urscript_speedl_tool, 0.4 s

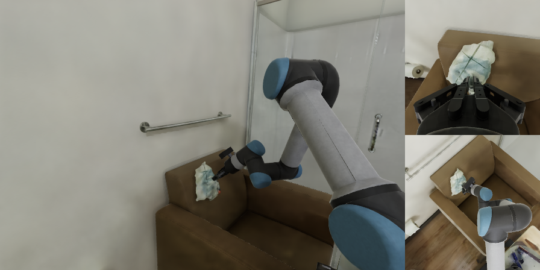R 77 445 935, -57 70 44, 56 -6 83, 10. Camera 448, 0 23 97, 100 -2 0

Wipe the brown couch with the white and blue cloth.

speedl(in_tool([-0.035, -0.004, 0.046, -0.01, 0.01, -0.03]), a=5)
rq_move(255)
